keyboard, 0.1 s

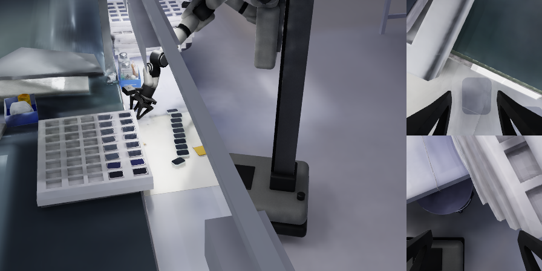R -55 934 2516, -49 86 11, 20 -2 98, 89. L -278 1043 1819, -47 85 -26, -61 -9 79, 48. Base. Camera 1079, 0 53 85, 100 0 0

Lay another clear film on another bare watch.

L> d1 f3 w1 z2
